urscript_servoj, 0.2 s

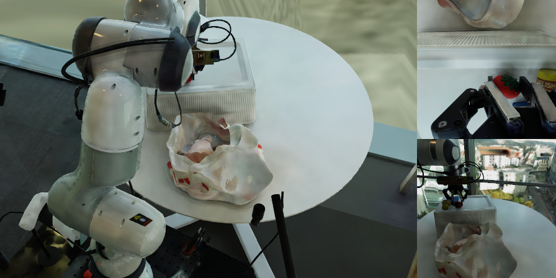R joints 4 21 14 -112 -6 137 -14, 605 195 187, 7 5 -100, -57 82 0, 42. Camera -307 -410 1200, 55 31 -77, 50 -87 1
servoj([0.0676, 0.3665, 0.2480, -1.9595, -0.1011, 2.3937, -0.2456])
rq_move(130)

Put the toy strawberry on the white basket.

servoj([0.0671, 0.4062, 0.2490, -1.9146, -0.1022, 2.4000, -0.2622])
rq_move(232)
